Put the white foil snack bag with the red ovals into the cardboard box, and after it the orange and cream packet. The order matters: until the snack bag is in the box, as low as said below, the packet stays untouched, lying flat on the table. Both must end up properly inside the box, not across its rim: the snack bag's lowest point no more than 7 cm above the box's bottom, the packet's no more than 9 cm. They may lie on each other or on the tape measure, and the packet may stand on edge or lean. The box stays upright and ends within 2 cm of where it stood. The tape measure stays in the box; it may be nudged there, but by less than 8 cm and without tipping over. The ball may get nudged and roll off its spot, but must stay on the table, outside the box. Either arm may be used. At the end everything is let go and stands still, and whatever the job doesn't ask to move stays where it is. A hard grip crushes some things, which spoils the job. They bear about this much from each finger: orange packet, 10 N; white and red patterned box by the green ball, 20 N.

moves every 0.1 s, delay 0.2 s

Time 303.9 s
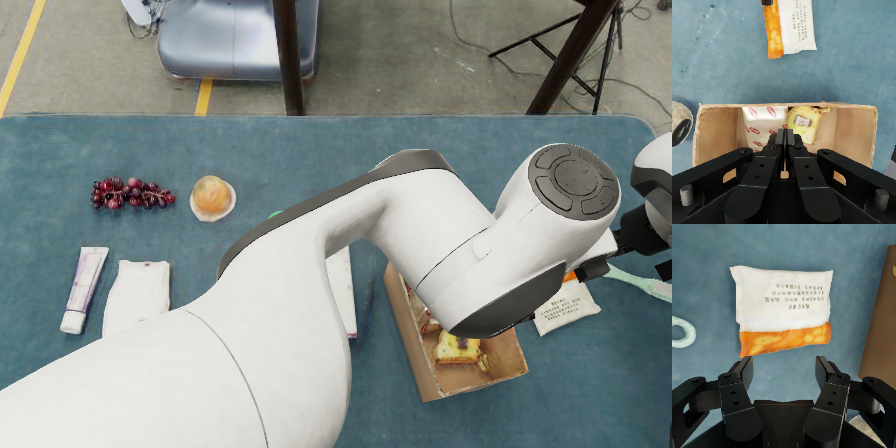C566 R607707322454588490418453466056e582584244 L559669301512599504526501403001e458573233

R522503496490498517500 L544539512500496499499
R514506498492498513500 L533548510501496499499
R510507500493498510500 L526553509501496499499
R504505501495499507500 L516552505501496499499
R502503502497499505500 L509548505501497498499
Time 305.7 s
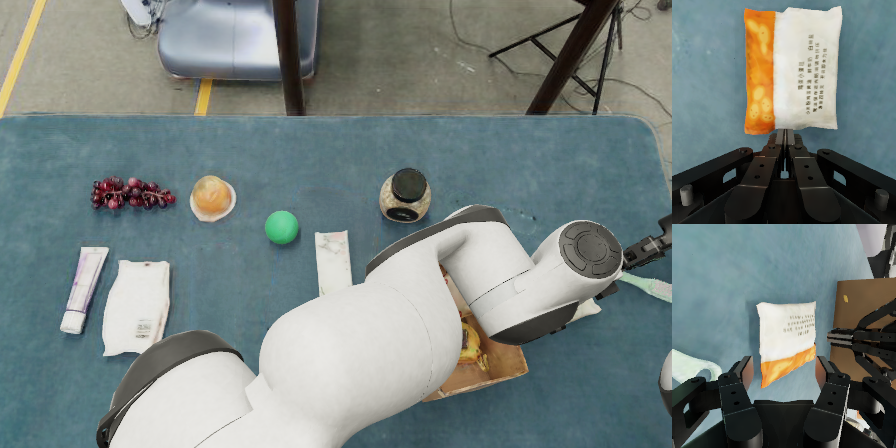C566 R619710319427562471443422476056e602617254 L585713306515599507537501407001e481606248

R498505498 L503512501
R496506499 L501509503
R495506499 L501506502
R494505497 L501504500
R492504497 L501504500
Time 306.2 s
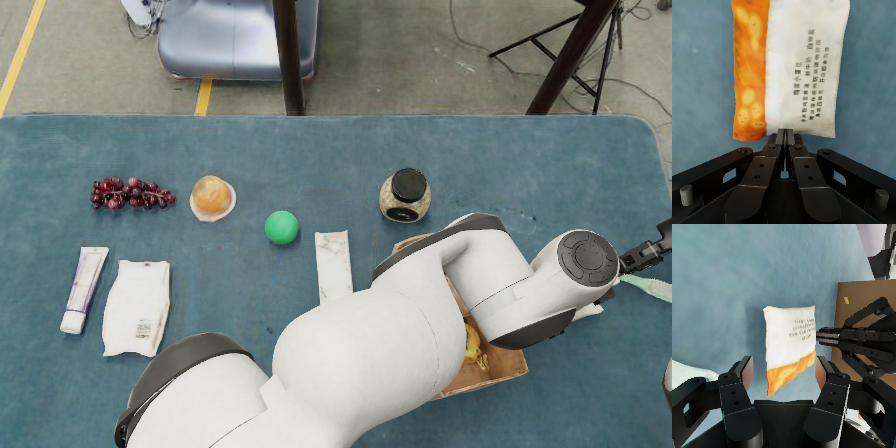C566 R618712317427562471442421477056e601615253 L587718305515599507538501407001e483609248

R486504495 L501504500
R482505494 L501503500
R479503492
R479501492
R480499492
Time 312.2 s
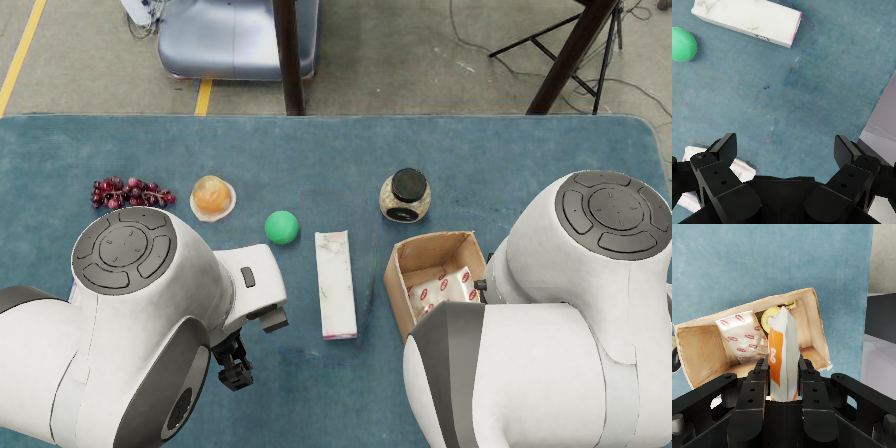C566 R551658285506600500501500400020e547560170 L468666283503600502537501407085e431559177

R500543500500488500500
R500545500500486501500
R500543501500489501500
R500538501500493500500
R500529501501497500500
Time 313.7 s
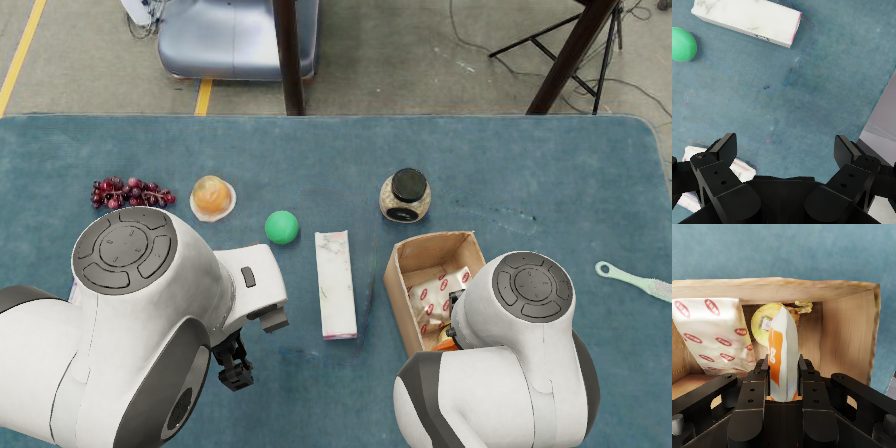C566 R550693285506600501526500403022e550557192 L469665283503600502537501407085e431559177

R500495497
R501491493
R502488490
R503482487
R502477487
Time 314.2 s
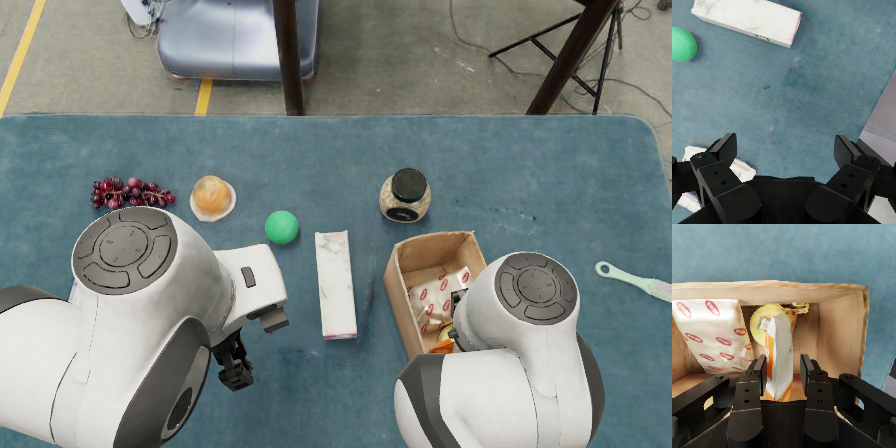C566 R551690284506600501526500403030e550558187 L469666283503600502537501407085e431559177

R501466487499500501515
R501457488499500501515
R501449492500500501540
R500447496500500501540
R498471498499499501540
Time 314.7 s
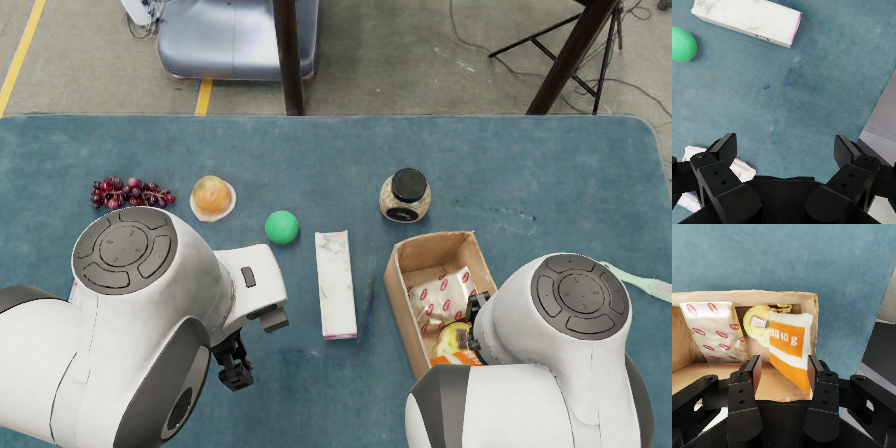C566 R553673278506600501525500403044e549560169 L469666283503600502537501407085e431559177

R499493499499499501533
R499507499499500500524
R499502500500500500514
R499498501
hold
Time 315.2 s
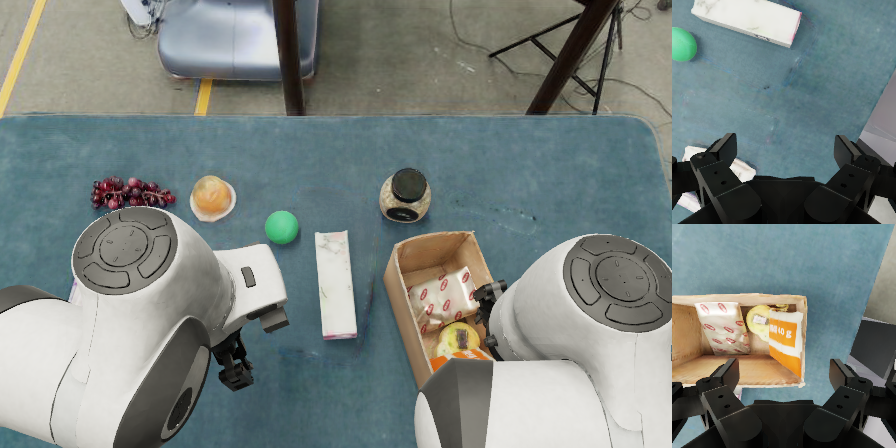C566 R553663277506600501526499403083e549563162 L469666283503600502537501407085e431559177

hold
hold
hold
hold
hold
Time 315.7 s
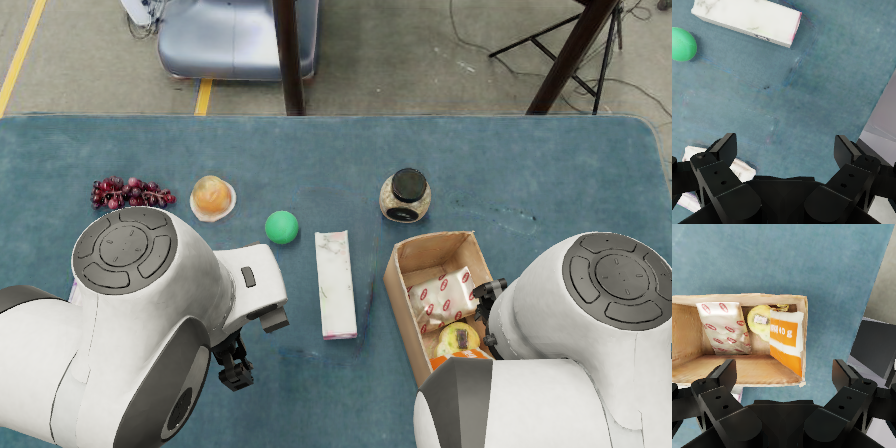C566 R553663278506600501526499403085e549563162 L469666283503600502537501407085e431559177

hold
hold
hold
hold
hold
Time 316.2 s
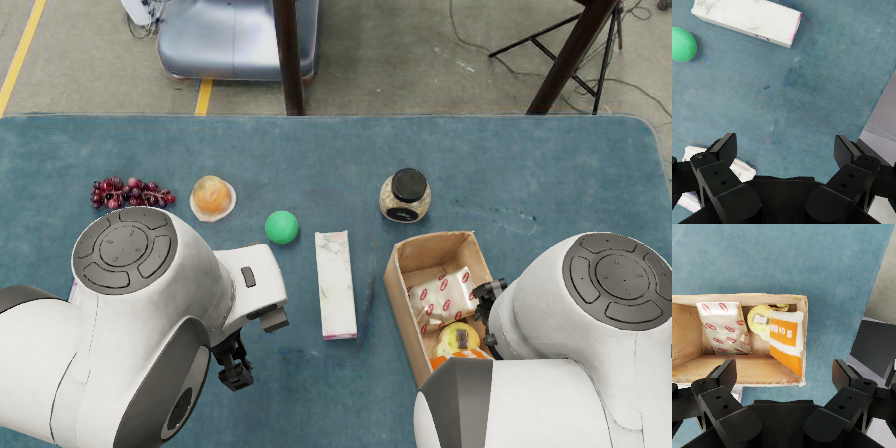C566 R553663278506600501526499403085e549563162 L469666283503600502537501407085e431559177

hold
hold
hold
hold
hold
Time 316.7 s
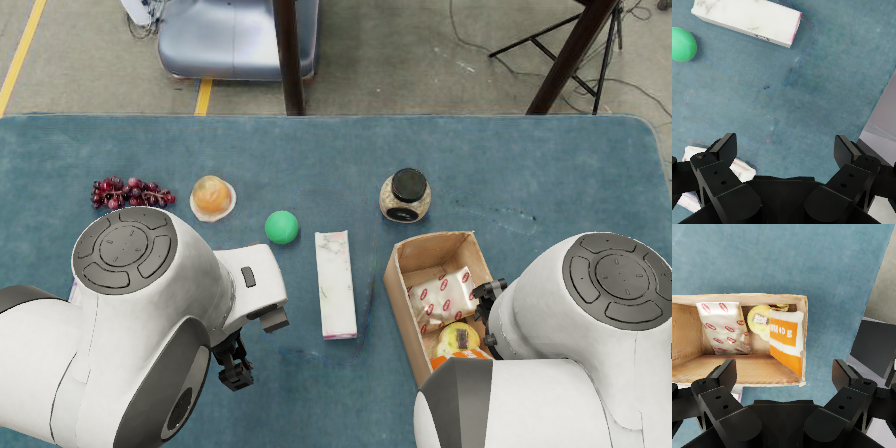C566 R553663278506600501526499403085e549563162 L469666283503600502537501407085e431559177

done
